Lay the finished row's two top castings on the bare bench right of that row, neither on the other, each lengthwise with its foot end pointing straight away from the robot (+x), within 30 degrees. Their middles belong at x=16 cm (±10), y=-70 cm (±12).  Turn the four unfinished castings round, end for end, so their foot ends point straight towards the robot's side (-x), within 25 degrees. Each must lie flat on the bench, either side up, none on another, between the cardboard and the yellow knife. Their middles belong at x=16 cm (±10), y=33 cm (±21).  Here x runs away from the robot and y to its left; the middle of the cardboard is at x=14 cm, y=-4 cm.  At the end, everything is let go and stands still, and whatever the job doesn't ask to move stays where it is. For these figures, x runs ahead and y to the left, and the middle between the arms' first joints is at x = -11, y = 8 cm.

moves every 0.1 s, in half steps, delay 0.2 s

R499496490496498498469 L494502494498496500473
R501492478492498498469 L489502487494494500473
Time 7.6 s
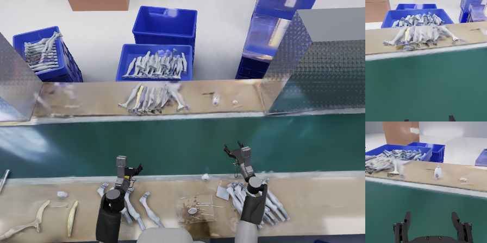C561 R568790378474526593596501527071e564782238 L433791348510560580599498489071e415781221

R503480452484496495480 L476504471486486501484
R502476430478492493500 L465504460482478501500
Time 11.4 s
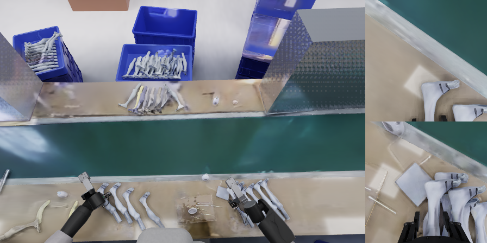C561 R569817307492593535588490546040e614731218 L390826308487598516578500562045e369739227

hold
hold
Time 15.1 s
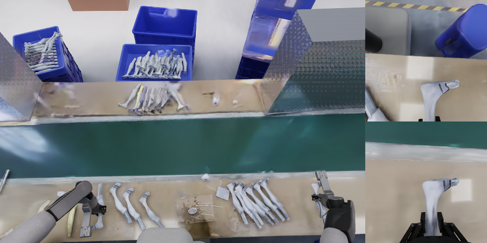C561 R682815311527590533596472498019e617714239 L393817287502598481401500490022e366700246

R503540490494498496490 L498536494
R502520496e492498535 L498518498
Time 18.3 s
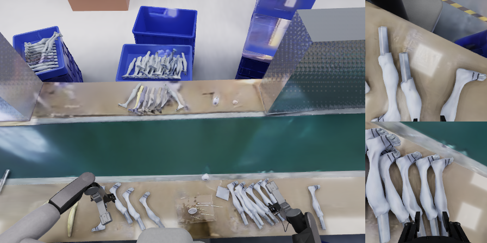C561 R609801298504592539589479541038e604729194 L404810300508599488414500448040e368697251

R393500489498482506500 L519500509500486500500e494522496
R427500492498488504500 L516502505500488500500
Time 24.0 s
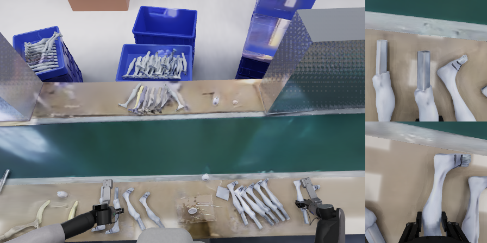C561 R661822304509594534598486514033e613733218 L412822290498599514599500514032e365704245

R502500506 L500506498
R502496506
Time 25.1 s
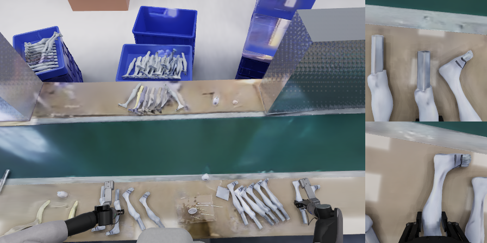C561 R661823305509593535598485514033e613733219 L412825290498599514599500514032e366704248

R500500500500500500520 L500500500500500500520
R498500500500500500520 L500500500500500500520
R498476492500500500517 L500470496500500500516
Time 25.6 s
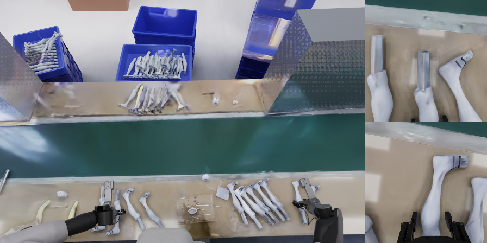C561 R661821306509593535598485514051e613732218 L411823289497599513599501514050e365706243

R490432463 L516430501504520496500
R494442466 L514458503504544498500
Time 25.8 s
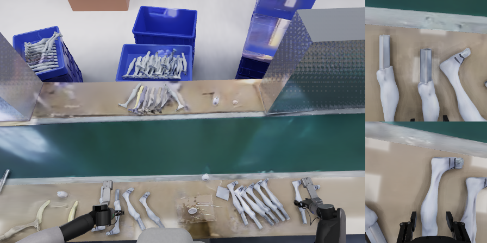C561 R660814303509593535598485514051e613731214 L412815288497599512599501510050e364711233

R496454472 L519484511502566498500e506540466
R497478480 L521496509500584500500e502522492
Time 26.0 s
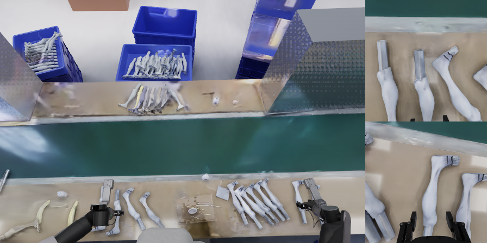C561 R659809301509593535598485514051e612731211 L413811288499599513600501500050e363716225

R497496490 L523496519502596498500
R498506492 L519500509498602500500
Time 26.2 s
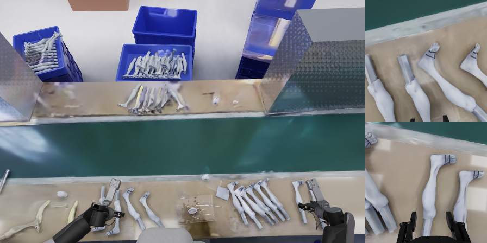C561 R659804299509593535598485514051e611730209 L416810289505599514594500465050e364718223

R500504494 L516500505498612502500
R500504494 L518502499496630506500e498444564
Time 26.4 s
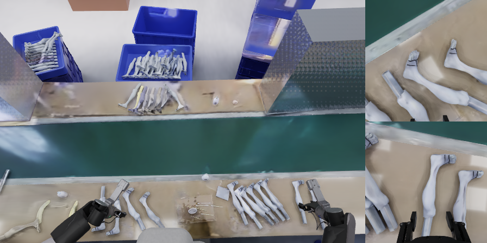C561 R659804299509593535598485514051e611730208 L419810292510599514582500442050e364717225

R500504494 L518504495495646508500e503426586
R500504494 L513506489493658512500e513410607
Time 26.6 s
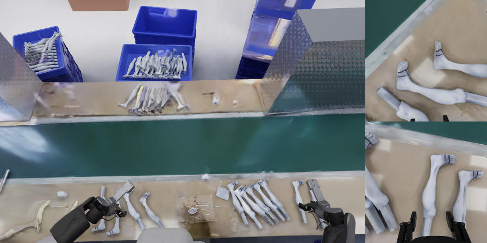C561 R659804299509593535598485514051e611730208 L420810293513598514569501428050e363715227

R500502496 L507506486493658514500e523406621
L502506492495640514500e533422614
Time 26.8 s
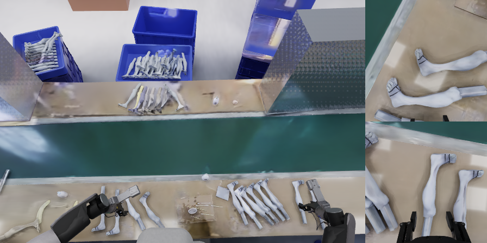C561 R659804299509593535598485514051e611730208 L425809295518598507524503403050e364707237

L506506504498614508500
L512504507498590504500
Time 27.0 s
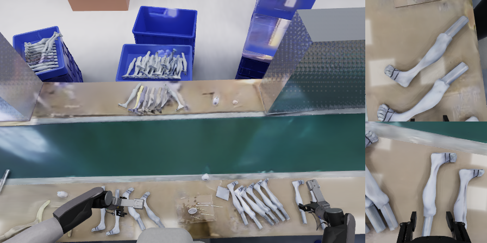C561 R659805299509593535598485514051e611730208 L426810293515599497470501405050e367699247

L510502507498578504500
L508502505500554502500e508514526
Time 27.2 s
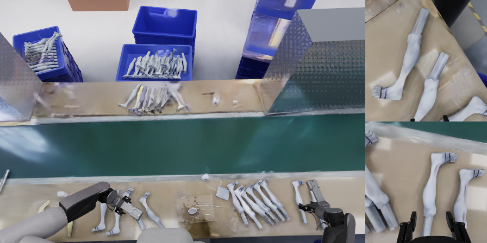C561 R659805298509593535598485514051e611730208 L427810294512599492439501421050e371695256

L504502506500532500500e494530502
L506502502500512498500
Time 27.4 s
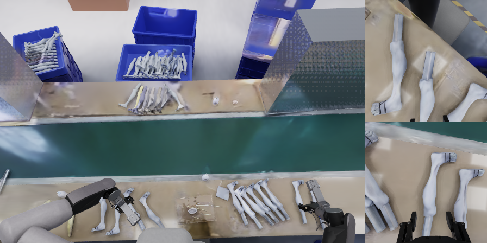C561 R659805298509593535598485514051e611730208 L428810295508599489423499437050e373694260

hold
hold
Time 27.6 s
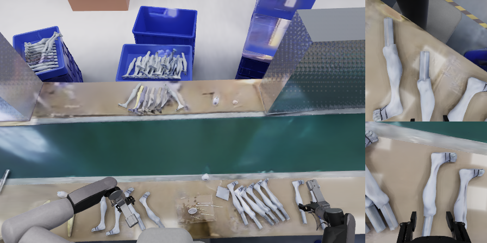C561 R659805298509593535598485514051e611730208 L428810295508599489419500441050e372696260

hold
hold
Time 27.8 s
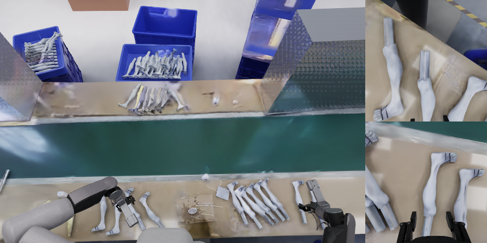C561 R659805298509593535598485514051e611730208 L428810295508599489419500441050e372697261

L503532492
L507564486
L505566484
L501556486e501544514
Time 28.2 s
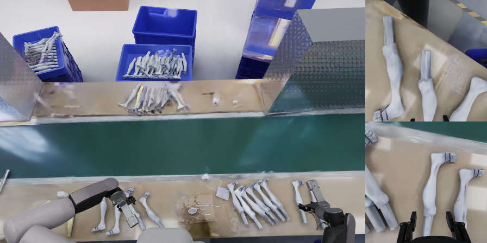C561 R659805298509593535598485514051e611730208 L430816295508599490419501441050e373698263

L500540492e494542502
L502528494
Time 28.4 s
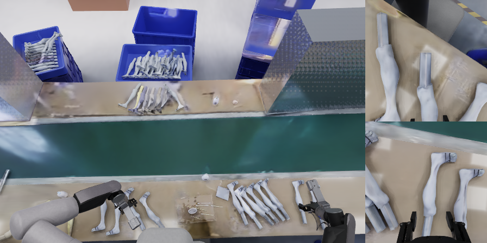C561 R659805298509593535598485514051e611730208 L430821294507599490419500442050e374702265

L500512500
L500504502
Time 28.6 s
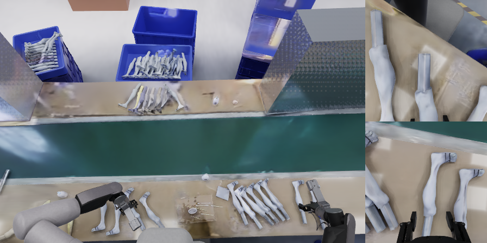C561 R659805298509593535598485514051e611730208 L430824293508599489419500441050e374705266

hold
hold
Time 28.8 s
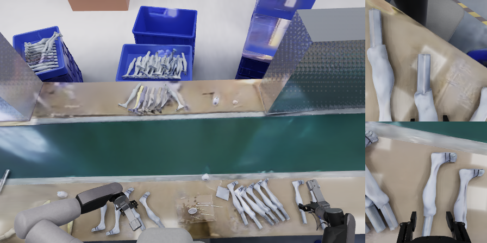C561 R659805298509593535598485514051e611730208 L430825292508599489419500441050e374705266

L500500502500502500460
L500500502500502500460
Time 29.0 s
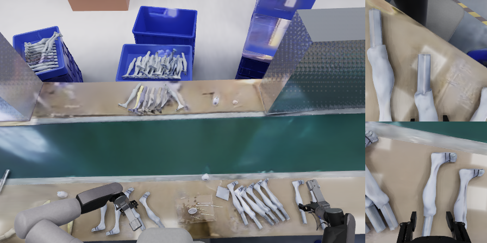C561 R659805298509593535598485514051e611730208 L430825292508599489419500441050e374705266

L500500502500500500463
L500498502500500500468
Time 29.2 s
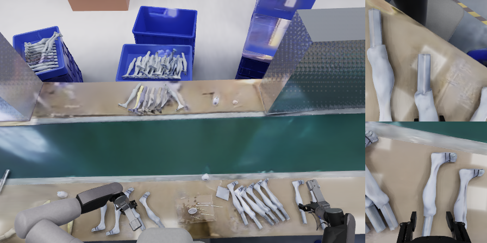C561 R659805298509593535598485514051e611730208 L430825293508599489419500441032e374705266

L500476500500500500468e489500479
L500454500500500500468e482494467
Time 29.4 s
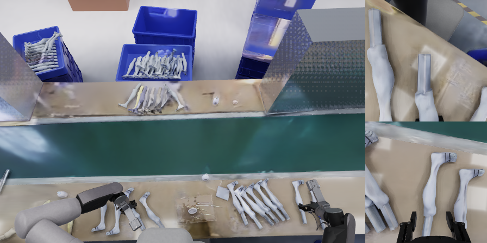C561 R659805298509593535598485514051e611730208 L430825293508599489419500441032e374705266

L504438502502490498490
L506430502502478498490
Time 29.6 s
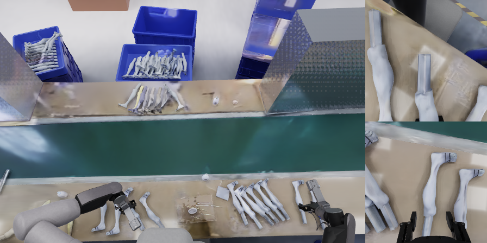C561 R659805298509593535598485514051e611730208 L429821292507599488419499441032e372705263

L508450503502452498490
L508472503502432498490
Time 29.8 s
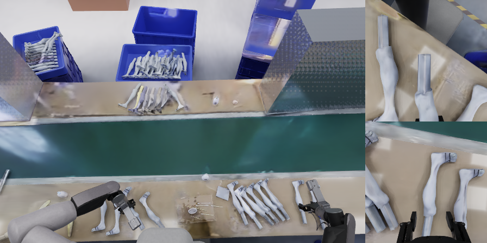C561 R659805298509593535598485514051e611730208 L429816292508599489422499437032e371704260

L508490496500416498490
L510496495500404498490
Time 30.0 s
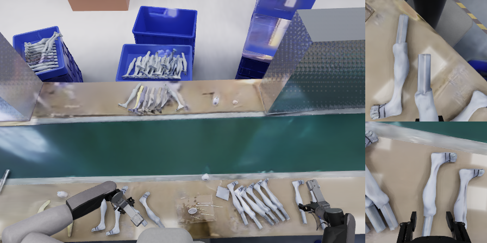C561 R659805298509593535598485514051e611730208 L430811293511599492443500418032e368704253

L509498491500400500490
L509498491500402500490
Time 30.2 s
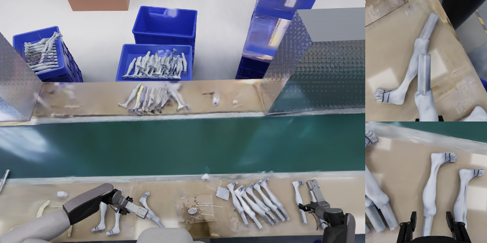C561 R659805298509593535598485514051e611730208 L431811293513599497477500403032e366706249

L511500489498404498490
L509502489498402498490e498514496
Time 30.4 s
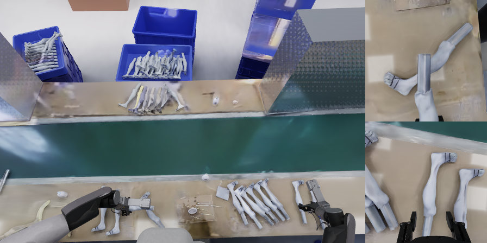C561 R659805298509593535598485514051e611730208 L431810293513599503515501401032e365709246

L507502490498396500490e502506508
L501500488498382502490
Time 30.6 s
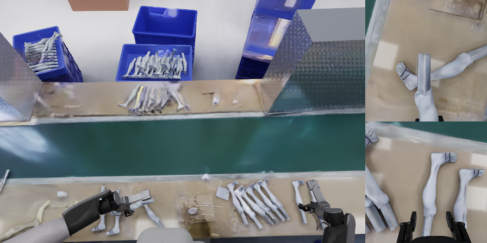C561 R659805298509593535598485514051e611730208 L433810293514599507543500410032e365711245

L497502484494366504490
L489504477490350507490e515490555
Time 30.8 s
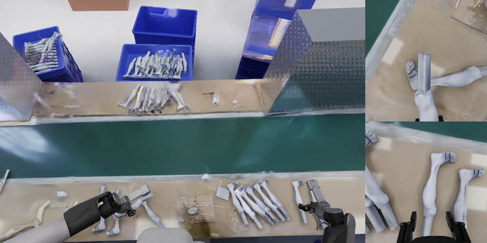C561 R659805298509593535598485514051e611730208 L435810294515598512563500422032e365711246

L478506467485348509490e522482569
L467508458481354513490e527480576
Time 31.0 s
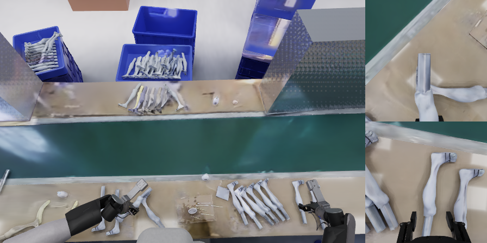C561 R659805298509593535598485514051e611730208 L438809296516597518584497445032e366711248

L465524458483392515490e529484572
L480536467489434511490e528494562
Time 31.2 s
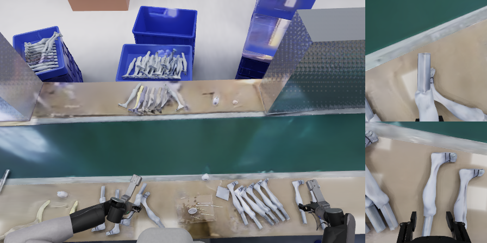C561 R659805298509593535598485514051e611730208 L437810295507598518599495486032e368710254

L495554486496480502490
L500568496
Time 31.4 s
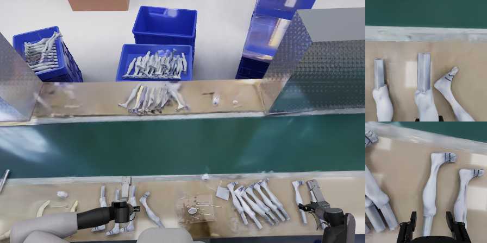C561 R659805298509593535598485514051e611730208 L434813292498599515599500514032e370710260

L498556492e520512537
L500538492e518504529
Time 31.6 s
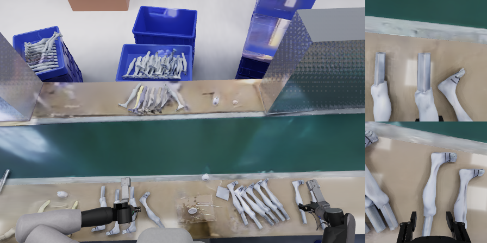C561 R659805298509593535598485514051e611730208 L435820292499599515599499515032e372711264

L498516498
L498506498
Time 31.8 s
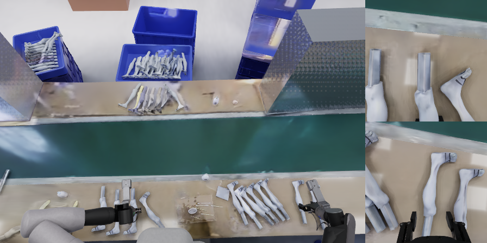C561 R659805298509593535598485514051e611730208 L435823291499599514599499516032e374712266

hold
hold
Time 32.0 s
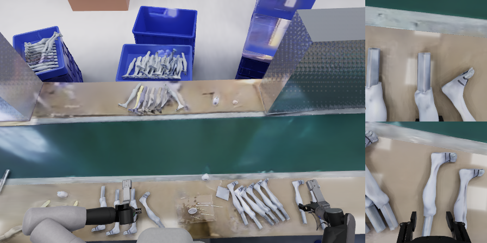C561 R659805298509593535598485514051e611730208 L434824291498599514599499515032e374712267

L500500500500500500519
L500500500500500500519
L500470500500500500516
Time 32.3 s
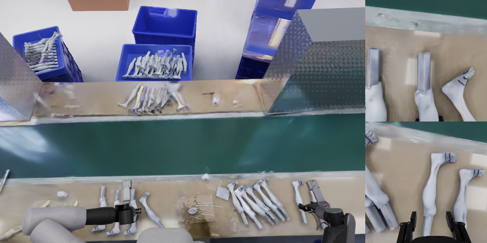C561 R659805298509593535598485514051e611730208 L434824291498599514599499515033e374712267

L500440500
L505424512500512500500
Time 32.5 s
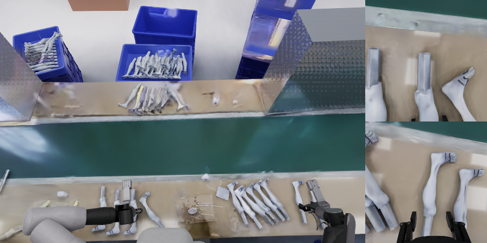C561 R659805298509593535598485514051e611730208 L434824291498599514599500515048e374711267

L505424522500522500500
L503436522502544498500
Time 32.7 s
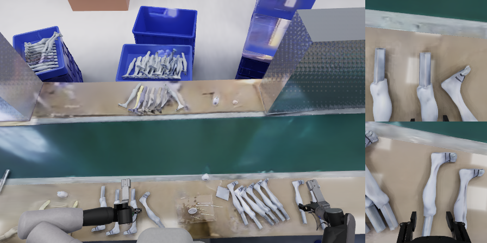C561 R659805298509593535598485514051e611730208 L434816291498599512599500512050e372708263

L503450514502566498500
L502464506500582500500
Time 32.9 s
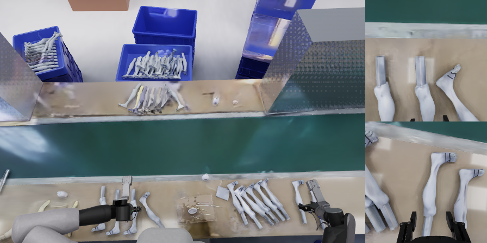C561 R659805298509593535598485514051e611730208 L435809293501599513600500495050e370705259

L502472506500592500500
L500486504498594502500
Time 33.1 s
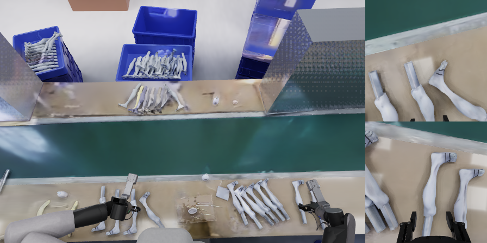C561 R659805298509593535598485514051e611730208 L435805293505599512593500464050e369703255

L498494504498594502500
L500498504498584502500
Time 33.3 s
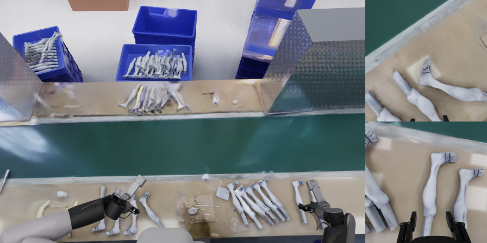C561 R659805298509593535598485514051e611730208 L436804294508599509574500433050e368703253

L496498502498584504500
L494500498498566504500
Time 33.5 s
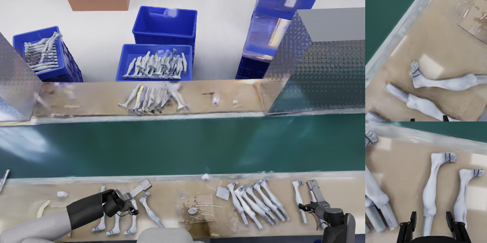C561 R659805298509593535598485514051e611730208 L437803295511599507554500416050e368702253

L492498498498548504500e511470513
L494498500498518504500
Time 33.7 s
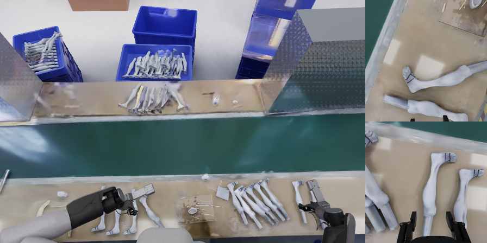C561 R659805298509593535598485514051e611730208 L437804294511599504531500405050e369699254

hold
hold
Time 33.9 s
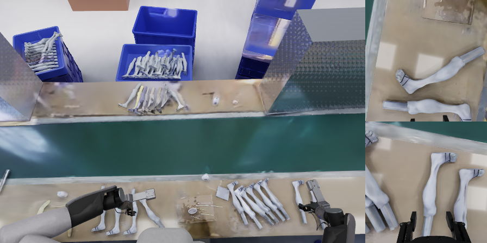C561 R659805298509593535598485514051e611730208 L436803294510599502523500403050e370697255

hold
hold
